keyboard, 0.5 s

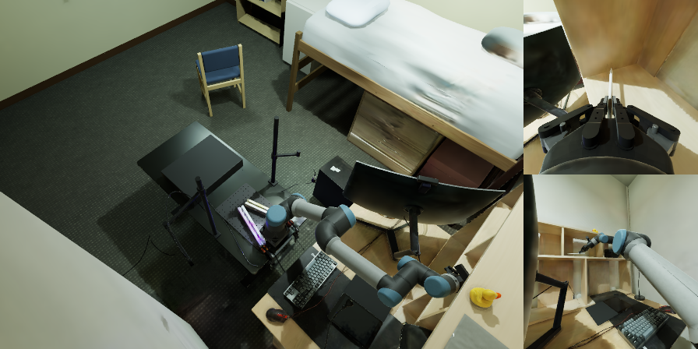R 849 1329 353, 76 60 25, 32 0 -95, 9. Camera 1871, 0 83 56, 100 0 0

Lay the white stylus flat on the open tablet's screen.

> x9
